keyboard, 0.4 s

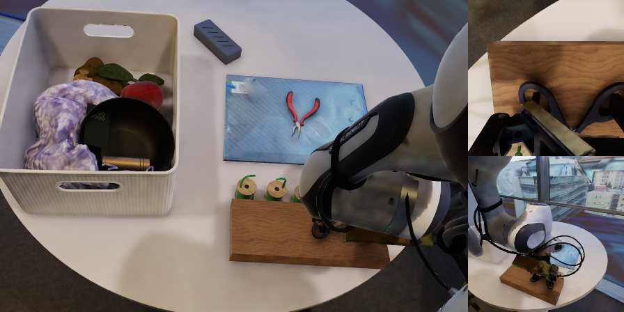R 303 803 395, 0 100 0, -100 0 1, 71. Camera 847, 10 83 55, 99 -13 0

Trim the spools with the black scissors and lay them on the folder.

> a1 r5 s1 x31
